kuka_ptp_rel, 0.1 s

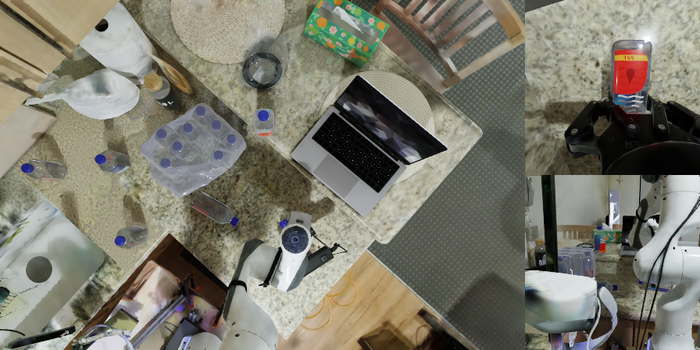R joints -4 16 3 -130 -16 142 -55, -42 -513 246, -17 7 -98, 39 92 0, 60. Camera 152 -590 1481, 3 -4 -100, -82 -57 0

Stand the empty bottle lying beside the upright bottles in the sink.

PTP_REL {A1 -0.02, A2 0.00, A3 0.06, A4 0.00, A5 -0.01, A6 0.00, A7 0.00}
GRIP(26.6)
